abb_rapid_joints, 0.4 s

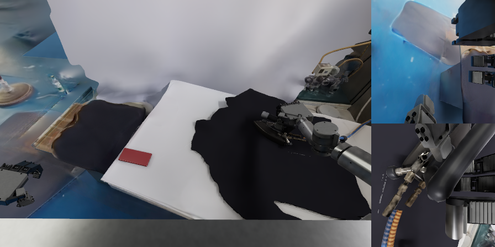R joints -71 70 -123 63 104 21 96, 636 -489 86, 0 -1 -100, -85 52 -1, 21, tips -60 -77 126, -66 -109 132, -37 -113 120, -6 -90 62. L joints -51 -78 -140 90 -127 -49 -56, 310 624 70, -8 12 -99, 91 41 -2, 86, tips -59 65 140, -76 159 130, -55 188 129, -11 105 32. Torso joints 96. Base. Camera 58 -1 775, 64 0 -76, 0 -100 0
T_ROB_R: MoveAbsJ [-70.8,69.9,-122.7,63.1,103.9,21.1,95.5], vmax, fine, tool0;
T_ROB_R: g_MoveTo 21.1;
T_ROB_R: Set_thumb [-59.6,-77.0,125.9];
T_ROB_R: Set_index [-66.0,-108.9,131.9];
T_ROB_R: Set_middle [-36.7,-112.9,120.1];
T_ROB_R: Set_ring [-5.7,-89.5,62.4];
T_ROB_L: MoveAbsJ [-51.1,-77.6,-139.9,90.0,-127.3,-49.2,-56.1], vmax, fine, tool0;
T_ROB_L: g_MoveTo 85.7;
T_ROB_L: Set_thumb [-58.6,65.3,140.0];
T_ROB_L: Set_index [-75.7,159.0,130.1];
T_ROB_L: Set_middle [-55.2,187.7,129.3];
T_ROB_L: Set_ring [-11.1,104.7,32.0];
Set_torso [95.9];
Set_base [0.0,0.0,0.0];

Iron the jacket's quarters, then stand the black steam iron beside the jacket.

T_ROB_R: MoveAbsJ [-68.9,72.4,-124.3,61.3,104.6,21.6,93.9], vmax, fine, tool0;
T_ROB_R: g_MoveTo 0.0;
T_ROB_R: Set_index [-66.3,-109.6,132.3];
T_ROB_R: Set_middle [-36.8,-113.2,120.3];
T_ROB_R: Set_ring [-5.6,-89.6,62.9];
T_ROB_L: g_MoveTo 86.7;
T_ROB_L: Set_thumb [-58.4,66.0,139.5];
T_ROB_L: Set_index [-75.5,158.6,130.1];
T_ROB_L: Set_middle [-54.8,186.9,129.4];
T_ROB_L: Set_ring [-11.0,104.7,32.3];
